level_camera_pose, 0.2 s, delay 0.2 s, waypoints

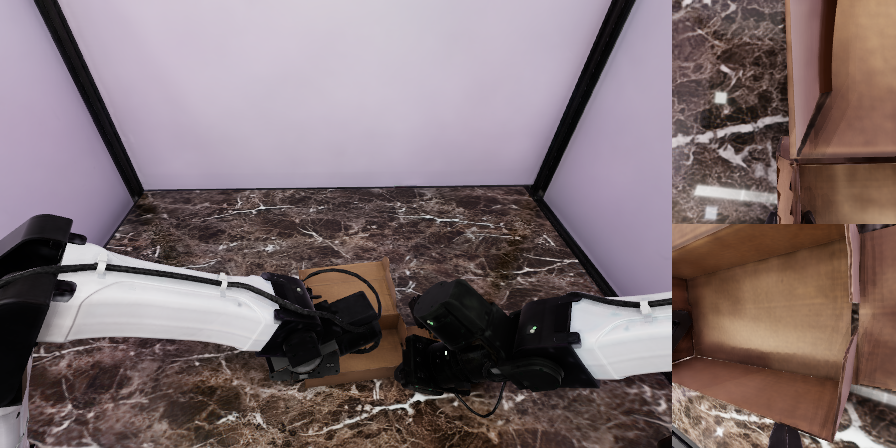R 95 534 261, -50 82 26, 86 50 5, 0. L -60 558 302, -7 91 42, 99 3 10, 9. Camera 580, -1 65 76, 100 1 0
R524634315450582526586550505000 L485639325493591542599503510009

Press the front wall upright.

R524634316450582527586551505000 L485639326494591542599502510008
